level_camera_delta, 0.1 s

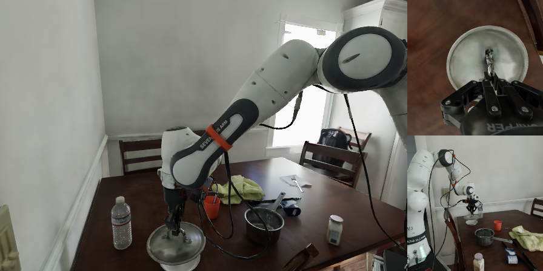R -78 454 580, 1 100 1, -22 1 -98, 13. Camera 581, 1 22 98, 100 -3 0

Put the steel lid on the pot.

R500493498499500500487
